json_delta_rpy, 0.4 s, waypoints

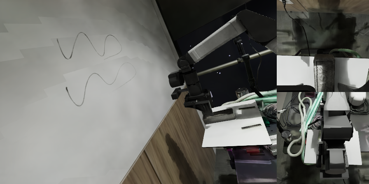R 374 5 102, 9 1 -100, 3 -100 -1, 72. Camera 237 611 413, 60 -78 -16, -75 -49 -44

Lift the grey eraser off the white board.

{"arm": {"position": {"x": -2.7, "y": -7.5, "z": -39.8}, "rotation": {"roll": -0.2, "pitch": 6.9, "yaw": 1.1}}}
